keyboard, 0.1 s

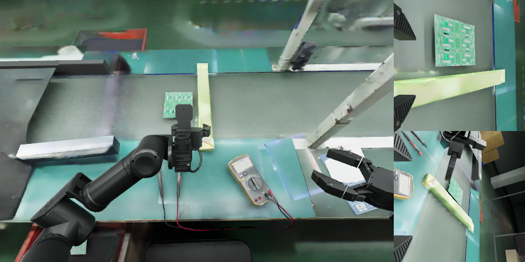R 331 501 191, -68 40 62, 73 26 63, 108. L -21 626 377, 2 71 70, 100 0 -2, 85. Camera 717, 0 87 50, 100 0 0

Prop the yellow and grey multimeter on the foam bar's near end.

R> a25 f1 w8 k1 q2 j4 L> a22 r5 s5 e1 z9
